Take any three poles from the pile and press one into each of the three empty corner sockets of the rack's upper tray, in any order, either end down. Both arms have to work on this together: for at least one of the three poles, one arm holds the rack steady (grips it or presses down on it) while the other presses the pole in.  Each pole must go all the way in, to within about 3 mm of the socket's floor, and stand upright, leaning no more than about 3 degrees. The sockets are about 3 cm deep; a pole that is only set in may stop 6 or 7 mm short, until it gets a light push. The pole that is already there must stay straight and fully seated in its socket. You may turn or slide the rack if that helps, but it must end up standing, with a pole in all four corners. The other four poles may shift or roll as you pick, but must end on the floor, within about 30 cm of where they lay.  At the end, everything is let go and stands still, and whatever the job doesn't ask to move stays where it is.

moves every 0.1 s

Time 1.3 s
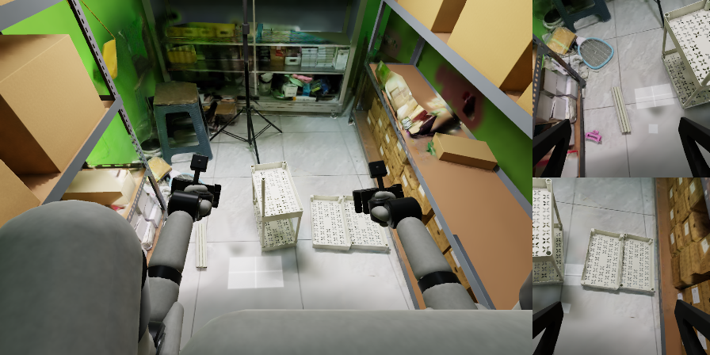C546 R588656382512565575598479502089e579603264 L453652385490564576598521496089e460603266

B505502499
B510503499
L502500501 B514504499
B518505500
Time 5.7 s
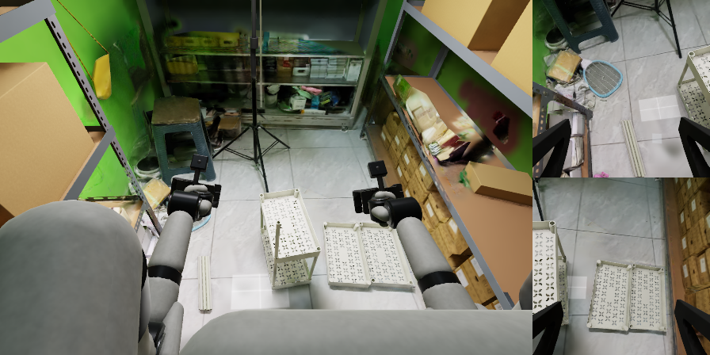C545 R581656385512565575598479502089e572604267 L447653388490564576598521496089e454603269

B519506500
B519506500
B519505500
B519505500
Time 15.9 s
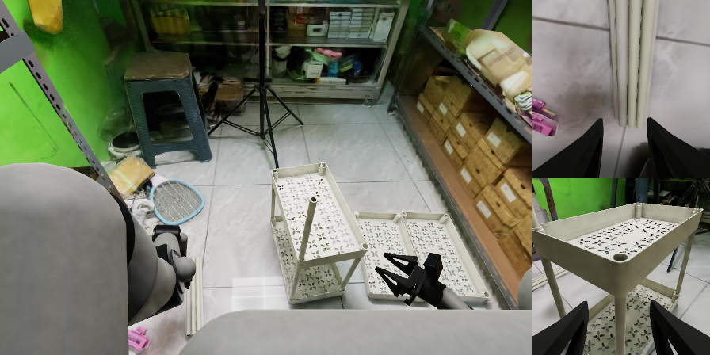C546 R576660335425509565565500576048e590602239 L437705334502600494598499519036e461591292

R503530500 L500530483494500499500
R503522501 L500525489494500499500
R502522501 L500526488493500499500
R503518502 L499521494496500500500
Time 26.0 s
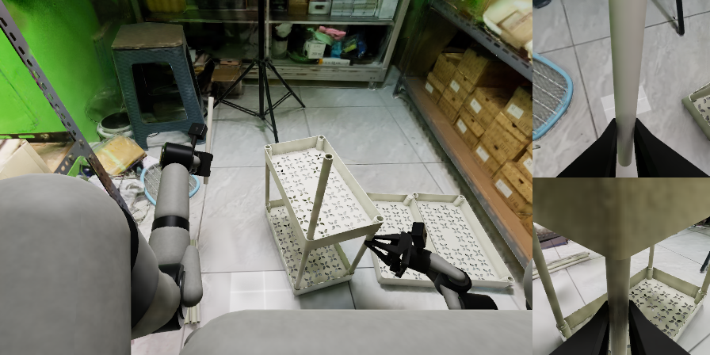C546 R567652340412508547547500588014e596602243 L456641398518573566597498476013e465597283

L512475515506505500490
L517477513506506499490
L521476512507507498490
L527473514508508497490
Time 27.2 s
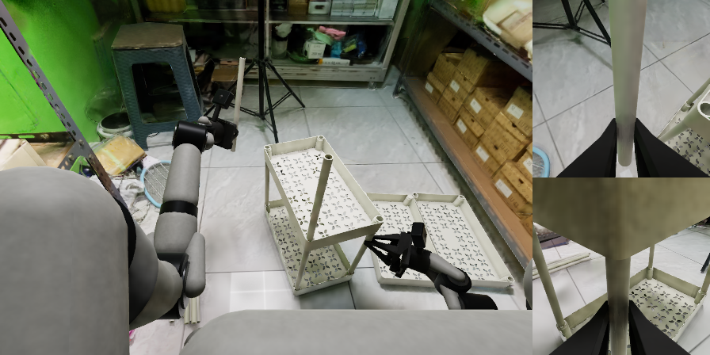C546 R567652340412508547547500588014e596602243 L479618409541554573587499451013e466594286

L524478505505507498490
L524480503505508498490
L529481500505509497490
L535478500505511497490
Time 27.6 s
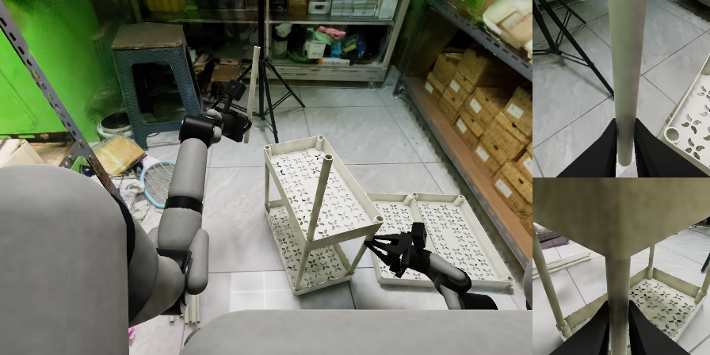C546 R567652340412508546547500588014e596602243 L489611410551548571581500442013e466593287

L525482501504507497490
L525483499504507497490
L530484495504510497490
L538481493504512497490
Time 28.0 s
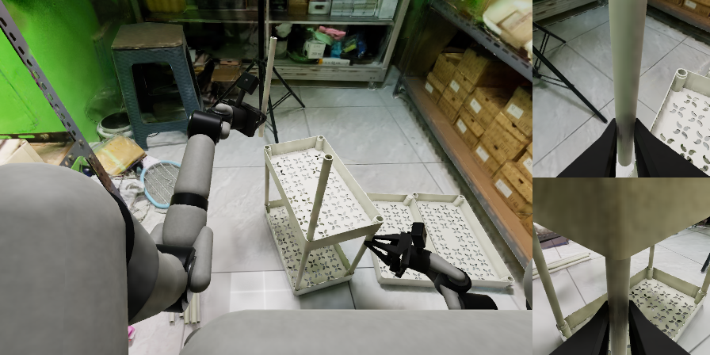C546 R567652340412508546547500588014e596602243 L501604409562542566573500431013e468593288

L525486496503508498490
L525486494503508498490
L530488489503511498490
L538488486503513497490
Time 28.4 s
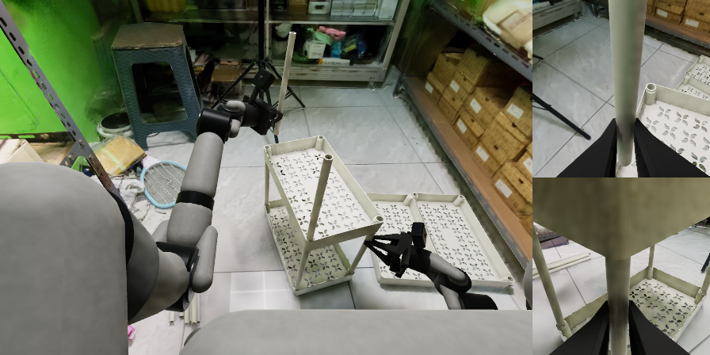C546 R567652340412508546547500588014e596602243 L511601406571538560565500424013e468592289

L524491491502508498490
L523493489501508499490e497497502
L530494484501511499490e496497502
L536493481502514499490
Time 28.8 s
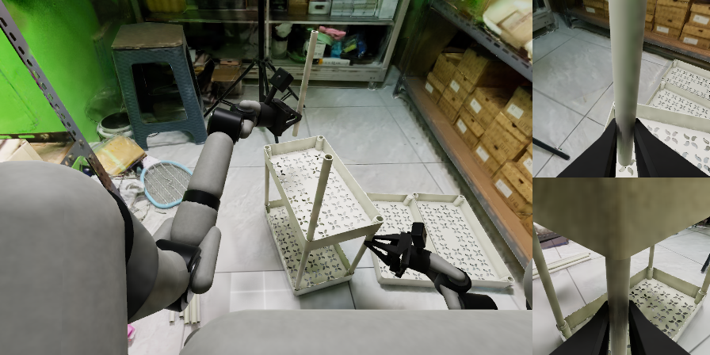C546 R567652340412508546547500588014e596602243 L525598400581534548551500414013e469592289

L519496489502508500490
L518499486501509500490
L524501480500511500490
L531502475500513500490
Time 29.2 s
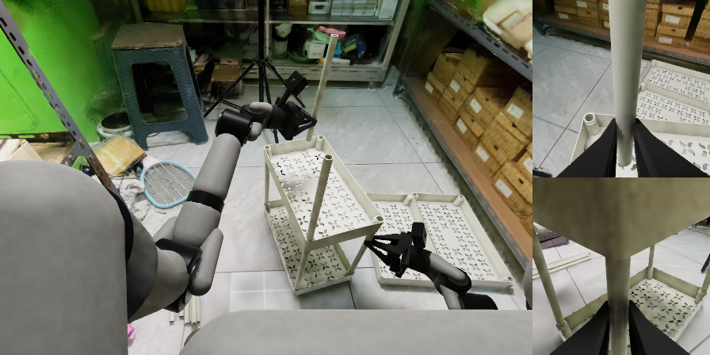C546 R567652340412508546547500588014e596602243 L535598393587534537539500408013e469592289

L520500484501509500490
L517501483501509500490
L521504477500511500490
L527505472500514500490
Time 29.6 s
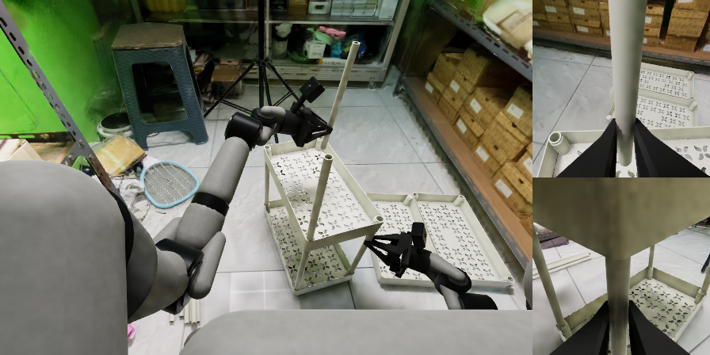C546 R567652340412508546547500588014e596602243 L544598385591533524525501403013e469592289

L517502483500509500490
L514503482500508501490
L518505475500511501490
L523505469500514501490
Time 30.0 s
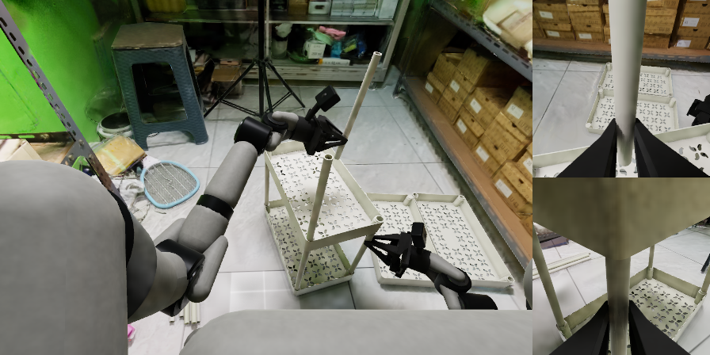C546 R567652340412508546547500588014e596602243 L551600376594534510511501401013e469592288

L521502470500514500490
L519503470500514500490
L516503473500512500490
L509502483500508501490
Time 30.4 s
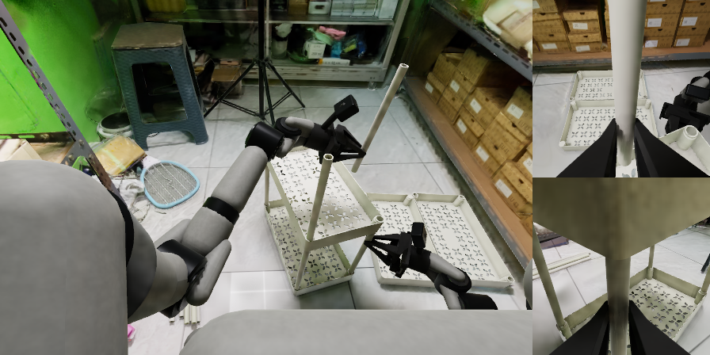C546 R567652340412508546547500588014e596602243 L559600365594533494493501400013e469592288

L506502486500507501490
L507502485500507501490
L508502484500507500490
L506502488500505500490
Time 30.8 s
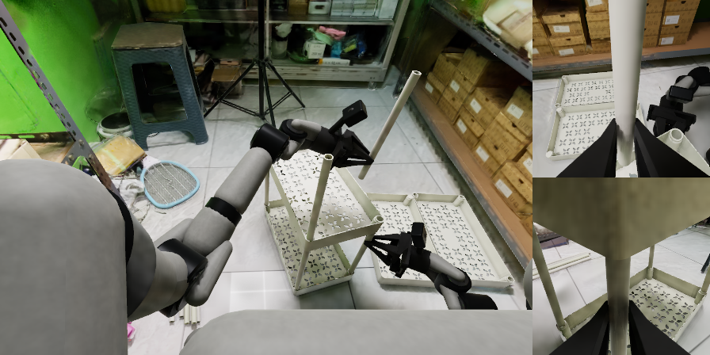C546 R567652340412508546547500588014e596602243 L562600360593533486485502401013e469592288

L504502491500504501490
L504502491500504501490
L503502492500504500490
L502502493500503500490
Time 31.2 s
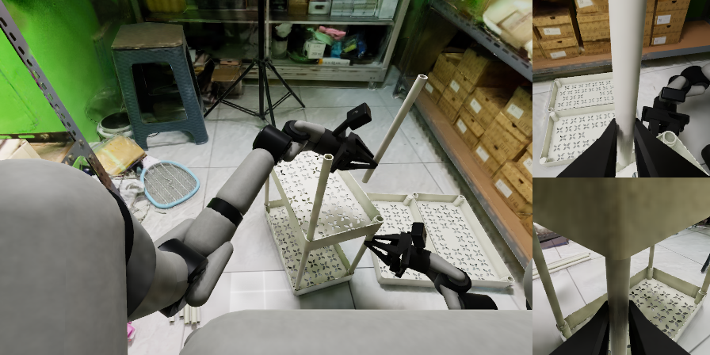C546 R567652340412508546547500588014e596602243 L563601357593533482480502402013e469592288

L503502492500503501490
L503502492500503501490
L501502496
hold
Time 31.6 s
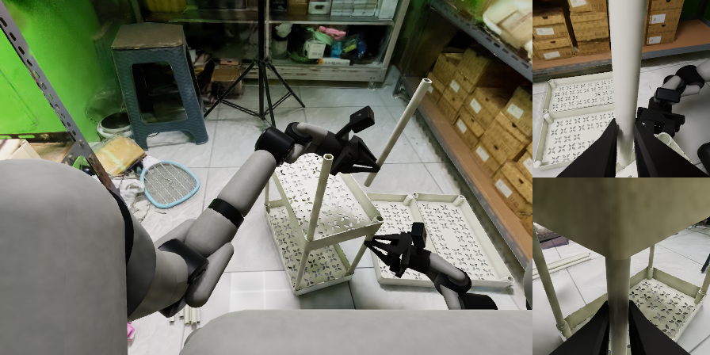C546 R567652340412508546547500588014e596602243 L564601355592534480478501402013e469592288

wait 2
L505502487500502500490
L511505474500503501490
L515506468
L512509473499501501490
